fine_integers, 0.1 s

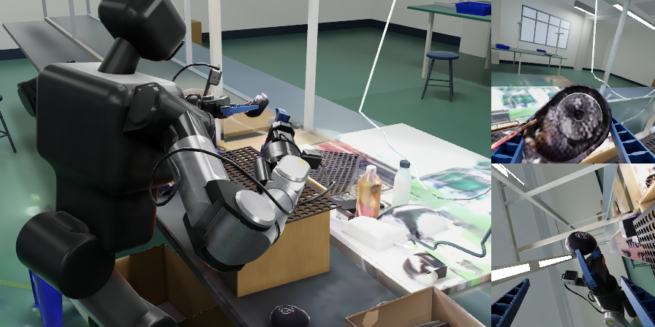R 341 -163 381, 68 72 10, -15 28 -95, 100. L 459 -8 382, 62 -78 13, -78 -58 22, 79. Camera -689 -1035 844, 68 63 -38, 68 -73 0
34140,-16295,38125,-12718,7500,-3653,10041,45867,-789,38223,15764,-5552,16049,7855

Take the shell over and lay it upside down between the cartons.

34138,-16293,38128,-12729,7506,-3655,10100,42438,-6603,39121,14609,-4606,13786,3832
